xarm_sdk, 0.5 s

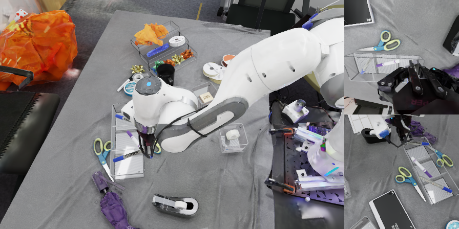R 654 134 138, 7 2 -100, -30 95 -1, 13. Camera 472 571 1019, 12 -56 -82, -98 -21 0
arm.set_servo_cartesian([654.4, 134.2, 137.8, -179.7, 4.2, -162.4])
arm.set_gripper_position(126)

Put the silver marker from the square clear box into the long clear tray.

arm.set_servo_cartesian([654.6, 134.8, 107.6, -179.8, 4.1, -162.2])
arm.set_gripper_position(0)
